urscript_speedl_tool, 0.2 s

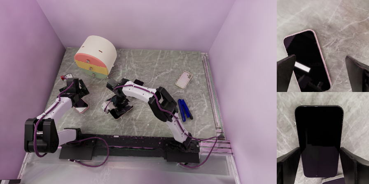R -106 932 379, -29 92 -26, -67 0 75, 72. L -386 903 463, -35 71 61, 86 -3 52, 89. Camera 974, 1 88 47, 100 -1 0

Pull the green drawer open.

speedl(in_tool([-0.002, 0.001, -0.002, 0.00, 0.00, 0.00]), a=5) # right
rq_move(93) # right
speedl(in_tool([0.053, 0.099, 0.051, -0.76, 0.51, 0.58]), a=5) # left
rq_move(1) # left
